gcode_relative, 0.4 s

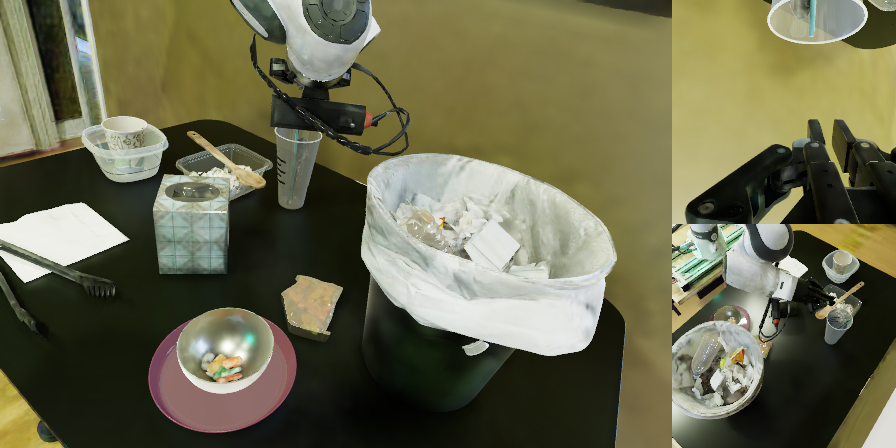R 691 8 291, 63 62 -47, -71 71 -1, 15. Camera 125 -480 493, 70 46 -55, 62 -77 15

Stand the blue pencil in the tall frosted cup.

G91 G1 X0.2 Y-0.5 Z0.5 A0.0 B0.0 C0.0 S15.1
